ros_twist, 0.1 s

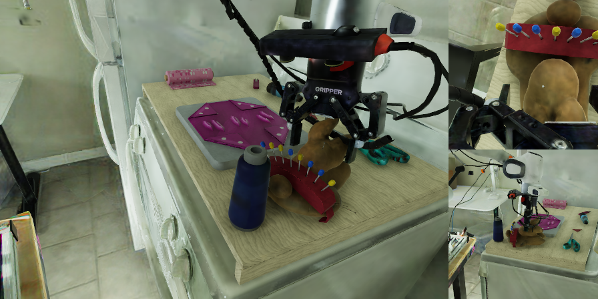R 551 -190 133, -9 -16 -98, -13 98 -15, 88. Camera 217 -372 348, 52 67 -53, 81 -59 5

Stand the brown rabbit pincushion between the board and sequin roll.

twist: {linear: {x: 0.000, y: 0.000, z: 0.000}, angular: {x: 0.00, y: 0.00, z: 0.00}}
gripper: {position: 0.088}
